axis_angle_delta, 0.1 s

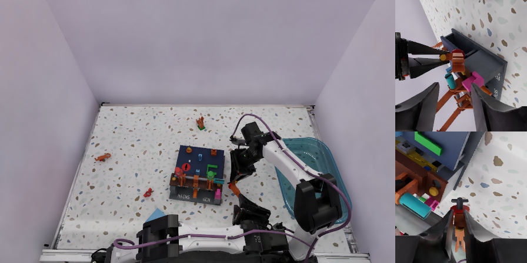R 290 -117 110, -1 46 -89, 24 -86 -44, 14. L 186 -129 136, 83 -11 -55, -51 25 -82, 45. Camera -94 14 996, 56 1 -83, 1 -100 -1

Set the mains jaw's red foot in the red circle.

right gripper: 0.0
left position: 0.0 0.6 -0.6; rotation: 0.91 -0.41 0.03 3.4; gripper: 4.6
